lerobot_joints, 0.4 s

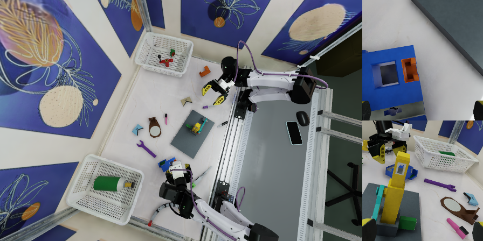R joints -11 57 23 12 -80 -39, 239 -184 204, 35 93 -8, 90 -32 29, 69. L joints -2 80 44 -32 31 47, 283 207 73, 29 -52 -80, -82 -56 6, 78. Camera 293 115 847, 8 -22 -97, -95 -31 -1
{"right_j1.pos": -11.5, "right_j2.pos": 56.9, "right_j3.pos": 23.0, "right_j4.pos": 11.9, "right_j5.pos": -80.2, "right_j6.pos": -39.0, "right_grip.pos": 75, "left_j1.pos": -2.0, "left_j2.pos": 79.6, "left_j3.pos": 43.7, "left_j4.pos": -32.2, "left_j5.pos": 30.7, "left_j6.pos": 46.6, "left_grip.pos": 84}

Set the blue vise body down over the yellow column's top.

{"right_j1.pos": -12.1, "right_j2.pos": 55.8, "right_j3.pos": 21.6, "right_j4.pos": 12.3, "right_j5.pos": -82.8, "right_j6.pos": -38.7, "right_grip.pos": 76, "left_j1.pos": 1.6, "left_j2.pos": 75.7, "left_j3.pos": 39.6, "left_j4.pos": -28.0, "left_j5.pos": 27.0, "left_j6.pos": 43.7, "left_grip.pos": 84}
